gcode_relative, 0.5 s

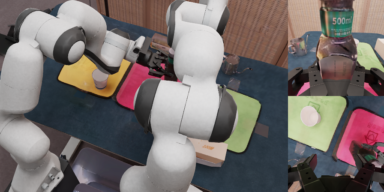R 565 -188 290, 0 0 -100, -36 93 0, 72. L 571 -79 139, 8 -96 -27, -100 -8 1, 50. Camera -244 -294 1226, 50 21 -84, 39 -92 0

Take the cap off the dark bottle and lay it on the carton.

T1 G91 G1 X3.2 Y58.9 Z-2.3 A-1.1 B-0.1 C0.2 S71.6
T2 G91 G1 X0.0 Y-0.1 Z-29.2 A-0.1 B0.2 C0.0 S10.2
